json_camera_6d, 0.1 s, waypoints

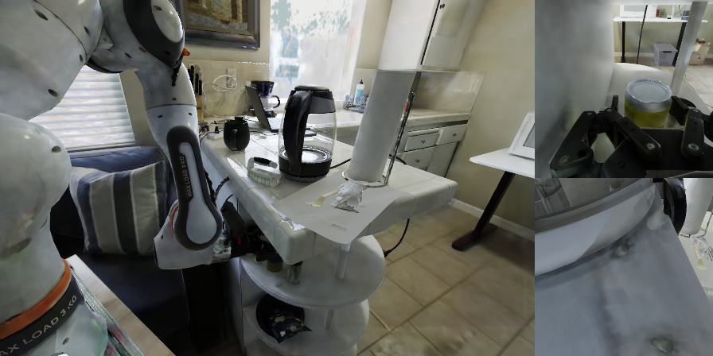R 30 191 689, 87 3 50, 45 38 -81, 73. Camera 579, 2 -91 -42
{"arm": {"position": [0.030, 0.191, 0.689], "rotation": [0.213, -0.924, -0.317, 0.450, 0.381, -0.807], "gripper": 0.073}}

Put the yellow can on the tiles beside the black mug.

{"arm": {"position": [0.030, 0.190, 0.687], "rotation": [0.211, -0.926, -0.313, 0.450, 0.376, -0.810], "gripper": 0.022}}
